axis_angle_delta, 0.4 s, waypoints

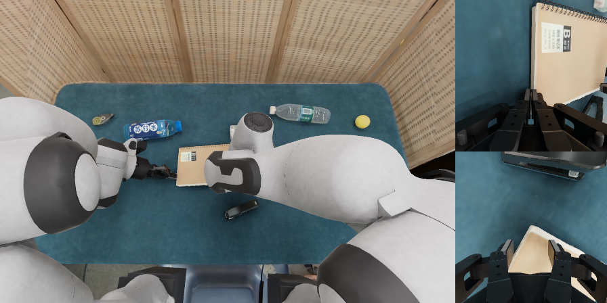R 399 2 56, -12 16 -98, -56 80 20, 44. L 394 221 20, 4 -71 -71, 4 -71 71, 1. Camera 157 8 879, 37 2 -93, 6 -100 0

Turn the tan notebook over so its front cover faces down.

right position: -0.8 1.3 1.8; rotation: 0.47 -0.88 0.10 0.6; gripper: 4.4
left position: -0.1 -0.7 -0.4; rotation: 0.20 0.00 -0.98 0.7; gripper: 0.0
